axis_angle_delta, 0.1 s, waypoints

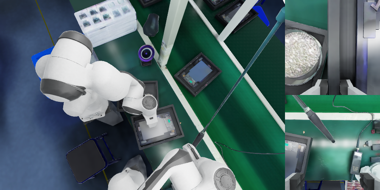R 334 -283 308, 2 -1 -100, 1 -100 1, 78. L 278 58 90, 0 -1 -100, -19 -98 1, 14. Camera 174 -65 1072, 13 24 -96, 89 -46 0

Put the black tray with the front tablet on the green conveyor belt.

right position: 0.0 0.0 0.0
left position: 4.5 2.2 1.0; rotation: 0.16 0.18 0.97 2.4; gripper: 0.0
